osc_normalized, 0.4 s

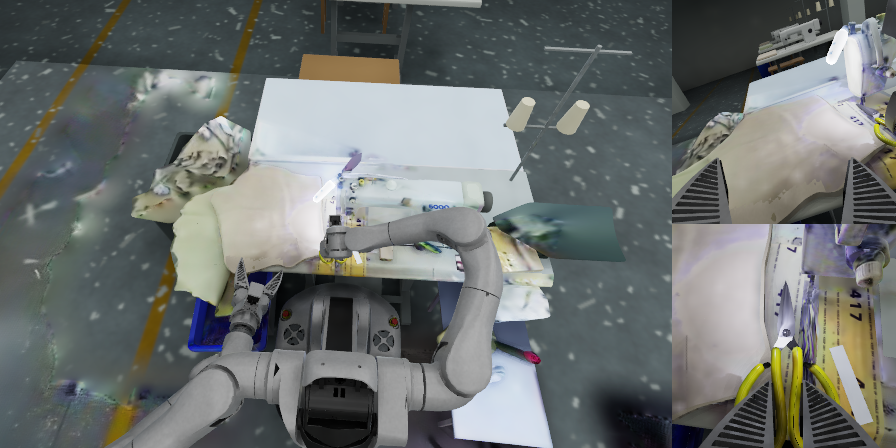R 505 40 66, 41 6 -91, 13 -99 -1, 26. L 364 261 177, 93 0 -36, -11 -95 -30, 118. Camera -124 14 1257, 52 2 -85, 6 -100 2

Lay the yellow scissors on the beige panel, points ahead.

[0.019, 0.566, 0.008, 0.005, -0.001, -0.055, 0.77, 0.000, 0.000, 0.000, 0.000, 0.000, 0.000, -0.97]
